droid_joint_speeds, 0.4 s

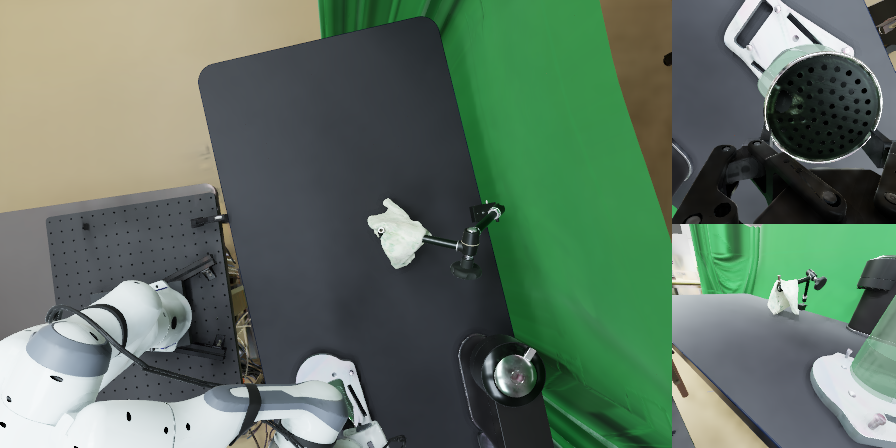R joints -47 -2 13 -132 2 129 -94, 421 -273 252, 0 1 -100, -86 51 1, 78. Camera 474 112 1379, 1 4 -100, 99 -16 0

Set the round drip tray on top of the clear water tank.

[0.00, 0.00, 0.00, 0.00, 0.00, 0.00, -0.01, 0.00]
